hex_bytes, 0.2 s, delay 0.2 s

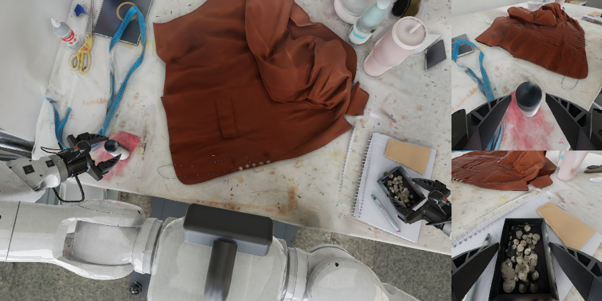R 541 1021 37, -40 71 57, 82 0 57, 89. L -338 973 163, 55 71 44, 62 0 -78, 71. Camera 1072, 0 99 16, 100 0 0

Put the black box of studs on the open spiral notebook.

8E88046568008008000008D37FB61480080080032B
